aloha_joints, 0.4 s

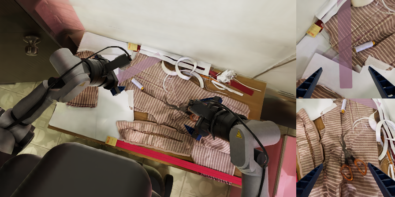R joints -6 -45 2 -114 112 -83 35, 319 -214 107, 16 48 -86, 97 -25 4, 101. L joints -20 26 -22 -109 -146 -81 -80, 382 109 66, 32 -30 -90, -71 -71 -2, 101. Camera 180 -80 1006, 16 5 -99, 29 -96 0
[-0.345, 0.452, -0.383, -1.900, -2.555, -1.419, -1.392, 1.00, -0.108, -0.791, 0.031, -1.982, 1.955, -1.442, 0.604, 1.00]

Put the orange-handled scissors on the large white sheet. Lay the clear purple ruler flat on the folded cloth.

[-0.345, 0.452, -0.383, -1.900, -2.555, -1.419, -1.392, 1.00, -0.219, -0.893, 0.182, -1.853, 1.904, -1.486, 0.457, 1.00]
